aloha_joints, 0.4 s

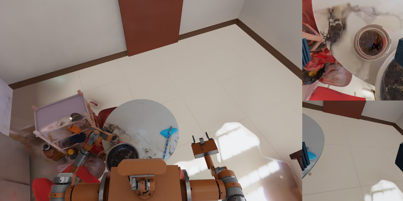R joints 70 -69 -85 -119 14 29 -9, 391 -382 258, 94 2 -35, 13 -95 29, 88. L joints -98 -75 121 -123 -9 99 -10, 463 327 199, 38 -9 -92, -44 -89 -10, 88. Camera -81 -42 1470, 55 1 -83, -3 -100 -2
[-1.704, -1.306, 2.119, -2.143, -0.160, 1.724, -0.170, 1.00, 1.219, -1.210, -1.478, -2.071, 0.236, 0.514, -0.162, 1.00]

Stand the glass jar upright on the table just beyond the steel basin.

[-1.839, -1.342, 2.168, -1.993, -0.275, 1.848, -0.125, 1.00, 1.219, -1.210, -1.478, -2.071, 0.236, 0.514, -0.162, 1.00]
